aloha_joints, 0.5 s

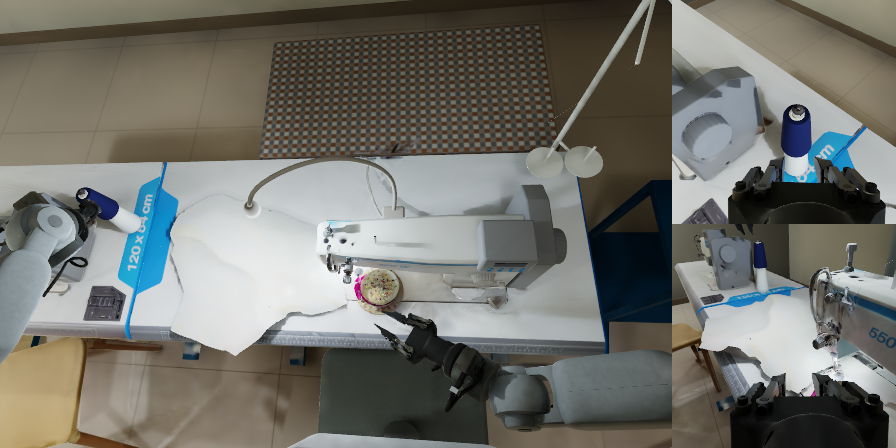R joints 8 34 -105 129 49 12 32, 290 40 148, 46 78 -42, 86 -50 0, 32. L joints 84 13 -32 -81 -133 22 -37, 500 717 262, 47 45 -76, 70 -72 1, 35. Camera 152 1 1074, 36 15 -92, 5 -99 -14
[1.471, 0.231, -0.567, -1.421, -2.323, 0.388, -0.642, 0.39, 0.140, 0.585, -1.830, 2.258, 0.854, 0.216, 0.556, 0.36]

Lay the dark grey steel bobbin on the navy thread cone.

[1.467, 0.231, -0.566, -1.421, -2.323, 0.386, -0.645, 0.40, 0.140, 0.585, -1.830, 2.258, 0.854, 0.216, 0.556, 0.35]
